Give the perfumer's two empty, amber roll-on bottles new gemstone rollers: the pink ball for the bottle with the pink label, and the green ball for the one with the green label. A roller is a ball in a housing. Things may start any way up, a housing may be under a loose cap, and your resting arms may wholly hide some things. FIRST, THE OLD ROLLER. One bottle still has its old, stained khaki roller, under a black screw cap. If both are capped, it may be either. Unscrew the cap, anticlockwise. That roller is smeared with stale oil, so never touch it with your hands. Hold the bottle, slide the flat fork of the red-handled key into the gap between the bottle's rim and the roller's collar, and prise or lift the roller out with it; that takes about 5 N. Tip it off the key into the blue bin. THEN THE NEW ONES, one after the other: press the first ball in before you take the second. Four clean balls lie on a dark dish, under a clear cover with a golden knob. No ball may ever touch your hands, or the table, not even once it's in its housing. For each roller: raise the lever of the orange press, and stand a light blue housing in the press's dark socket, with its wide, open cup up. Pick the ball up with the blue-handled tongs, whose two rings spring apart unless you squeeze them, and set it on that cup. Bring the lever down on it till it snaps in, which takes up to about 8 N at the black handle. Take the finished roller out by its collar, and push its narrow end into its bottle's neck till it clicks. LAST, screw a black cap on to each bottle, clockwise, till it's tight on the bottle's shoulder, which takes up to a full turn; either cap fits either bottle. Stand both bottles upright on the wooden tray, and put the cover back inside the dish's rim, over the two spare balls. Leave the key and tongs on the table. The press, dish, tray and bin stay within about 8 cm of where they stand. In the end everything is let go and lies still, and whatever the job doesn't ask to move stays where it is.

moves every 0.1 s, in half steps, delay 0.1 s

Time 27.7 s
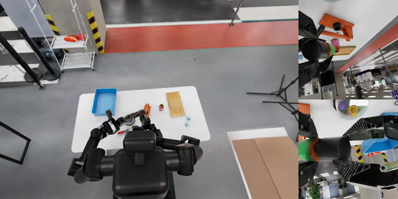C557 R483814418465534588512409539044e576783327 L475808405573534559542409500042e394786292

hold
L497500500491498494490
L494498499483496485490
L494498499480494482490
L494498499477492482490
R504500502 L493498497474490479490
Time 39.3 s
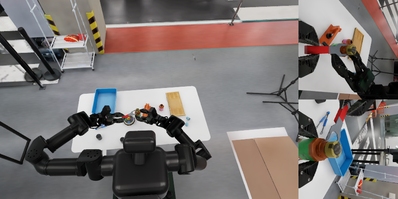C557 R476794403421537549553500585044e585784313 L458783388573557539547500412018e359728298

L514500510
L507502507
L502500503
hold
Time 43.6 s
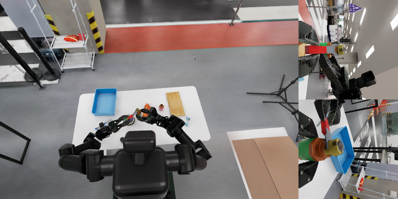C557 R478796404423538551555499584044e585784313 L466795394586476546547501412018e376766308

R489490491 L502518499
R489490491 L500516497
R489490491 L500516497
R489490491 L500516497
R489490491 L500516497
R489490491 L500516497
R489488491 L500516497
R489490491 L500516497
R489490491 L500516497
R489490491 L500516497
R489488491 L500516497
R489488491 L497506495491500511490
R489490491 L492494491486500522490
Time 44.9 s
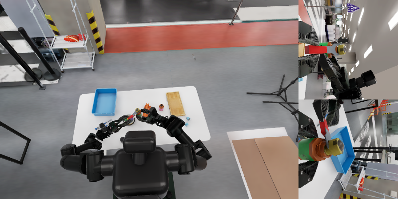C557 R477796404423538551554499584044e585784313 L466795394586478546547501412018e375764307

R490490492 L486480488483500531490
R492492496 L482468488484500536490
L482466488487500531490
R503502505 L486464490489500527490
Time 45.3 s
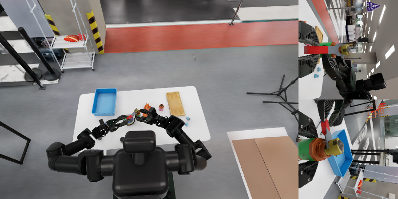C557 R475794402420536549552500585044e585784313 L463792391588504547547501412018e365749302

R507506507 L499470498491500518490
R508506509 L509468506495500513490
R507506507 L511470505495500511490
R506506505 L504468502496502512490
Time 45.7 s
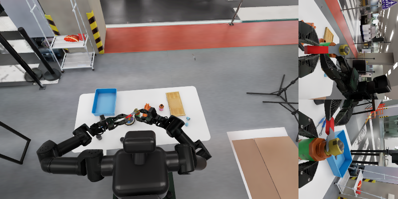C557 R475794402421536549552500585044e585784313 L463788392587518546547501412018e361739299

R505506504 L501474502499502506490
R504506502 L503480500
R503506500 L503490498
R503504500 L503490498
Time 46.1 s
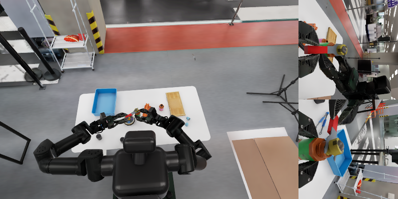C557 R475794403421536549553500585044e585784313 L463786392586522546547501412018e361737299

R503504500 L503490500
L503490500
L502492499
L502494499
L502496499
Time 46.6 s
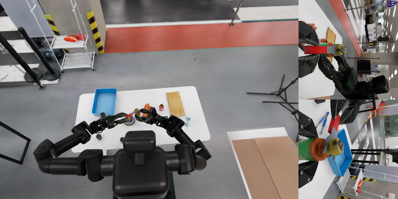C557 R476794403421537549553500585044e585784313 L463785392586521546547501412018e361737298

hold
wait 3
L500494500498500501490
L500490500497500502490
L498486501498500504490
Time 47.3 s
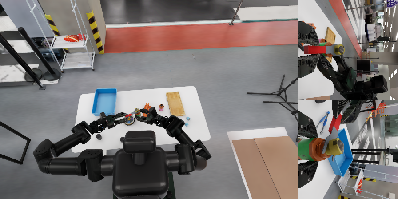C557 R476794403421537549553500585044e585784313 L463784392586522546547501411018e360736298

L498486501498500504490
L498490501
L498496501
hold
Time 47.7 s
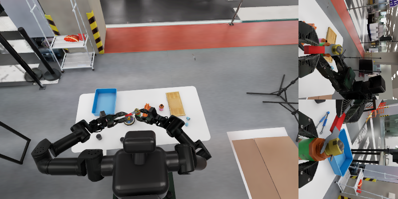C557 R476794403421537549553500585044e585784313 L463782392586523545546501411018e360734298

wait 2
L500498500494500509490
L500496500490500517490
R498496501 L498490501490500521490
R498494501 L498490501490500524490
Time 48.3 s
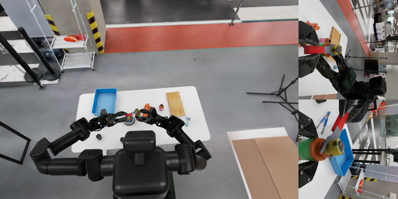C557 R476795403422538549553500585044e585784313 L463781392584533543546499411018e360732298

R497494500 L498492501490500524490
R498492501 L498494501490500524490
R498492501 L498498501488500525490
R498494501 L498498501488500525490
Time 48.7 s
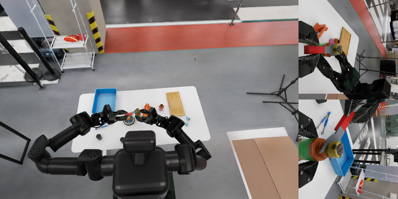C557 R476795402421538549553500585044e585784313 L463778392577550540546500411018e360730302

R498494501 L498496501488500525490
R498494501 L497496502488500525490
R498494501 L497496502489500522490
R498496501 L497498502489500522490
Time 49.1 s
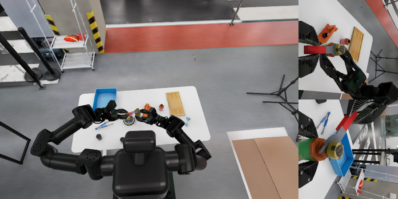C557 R476795402421537549553500585044e585784313 L464777392568565535546500411018e362730311

L497502502493500515490
L497504502496500505490
L496508501
L496510498
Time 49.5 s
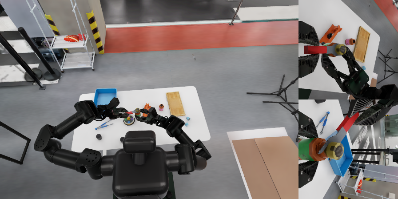C557 R476794403421537549553500585044e585784313 L464776392564569534546501411018e364730316

L496510498
L496510498
L496510498
L496508498
L496508498
L497506500
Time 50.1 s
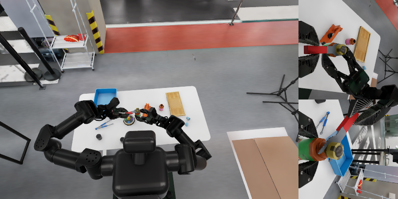C557 R476794403421537549553500585044e585784313 L464776392564569533546500411018e364730317

L497504500
hold
hold
hold
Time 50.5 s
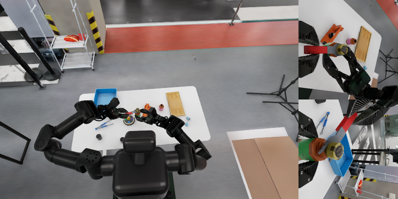C557 R475794403421537549553500585044e585784313 L463777392564570533546500411018e364730314

hold
L500506500506500488490
L497514500511500478490
L495526493511498470490
L498528494512498468490
L498528494511500470490
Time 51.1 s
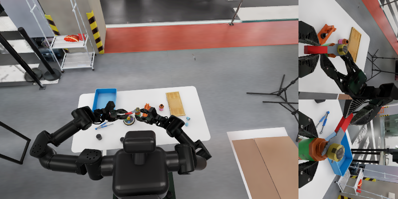C557 R476794403421537550553500585044e585784313 L463780392575553539546500411018e361731304

L495526493508500473490
L498510497506500481490
L497496500504498488490
L501478502506500488490
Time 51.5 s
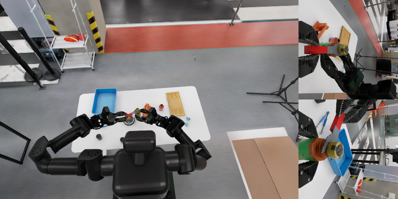C557 R476794403421537550553500585044e585784313 L463782391582540541546498411018e360731298

L501474502508500487490
L502468503510500483490
L502464503511500478490
L500478503507500485490
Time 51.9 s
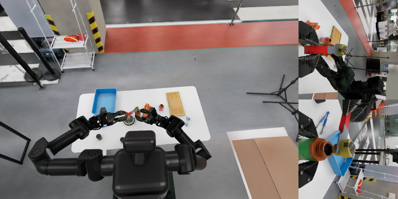C557 R476794403421537549553500585044e585784313 L463776392586527543545498411018e359731297

L498494501
L500492503
L500490503
L501490504
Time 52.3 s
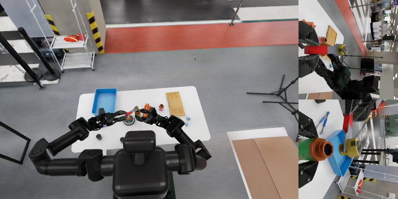C557 R476794403421537549553500585044e585784313 L463777391586526543545497411018e359731296

L501494502
L501494502
L501496502
hold
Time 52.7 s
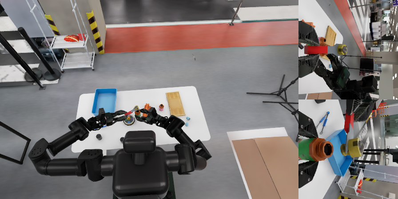C557 R476794403421537549553500585044e585784312 L463776392586525543545498411018e360732297

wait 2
R506516498 L488508518500496500490
R514530495 L475518534500494500490
R545552484499498498490 L452536558500490503490
R569560474497496500490 L439550569500488503490
R590580472499496498490 L429558576498486501490
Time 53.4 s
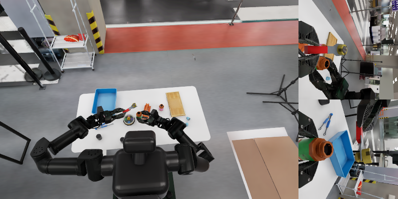C557 R482802399420536547551500586044e591781306 L455781402583525549551499414018e360735300

R596592470 L427562573497486502490
R598604466497496500490 L424564570497484502490
R595606465 L422564566498484501490
R590610472499498498490 L421568562498484501490
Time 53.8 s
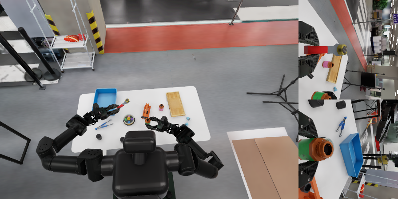C557 R500819393417535544547500588044e599776294 L440792417578526557559499419018e363741305

R582612470499496498490 L420570560497484502490
R557604480 L419570559497484502490
R534594489 L418570557497484502490
R511564495 L416572554497484502490e530552525
